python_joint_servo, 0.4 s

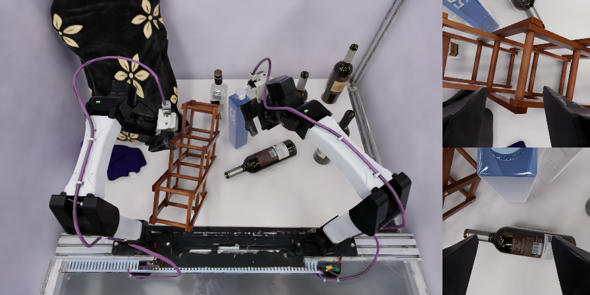R joints 32 88 87 -42 -1 1, 342 -82 263, 61 41 -68, 54 -84 -2, 84. L joints -3 82 87 -80 53 87, 269 176 278, 11 -80 -58, -98 2 -21, 59. Camera -160 12 968, 49 3 -87, 1 -100 -3
right.servo_j([0.557, 1.530, 1.516, -0.736, -0.012, 0.011])
right.gripper.move(0.084)
left.servo_j([-0.053, 1.440, 1.525, -1.392, 0.921, 1.515])
left.gripper.move(0.059)

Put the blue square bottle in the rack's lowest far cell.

right.servo_j([0.585, 1.539, 1.529, -0.636, 0.034, 0.026])
left.servo_j([-0.054, 1.493, 1.551, -1.484, 0.929, 1.622])
